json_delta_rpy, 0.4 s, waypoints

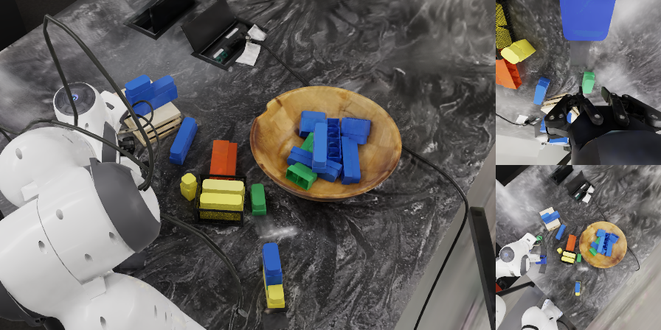R 359 390 82, 30 21 -93, -62 78 -3, 49. Camera -258 -250 1070, 58 27 -77, 43 -90 0

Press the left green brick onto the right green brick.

{"arm": {"position": {"x": 7.4, "y": 6.2, "z": -13.7}, "rotation": {"roll": 1.7, "pitch": 0.3, "yaw": -5.3}, "grip": 0.57}}
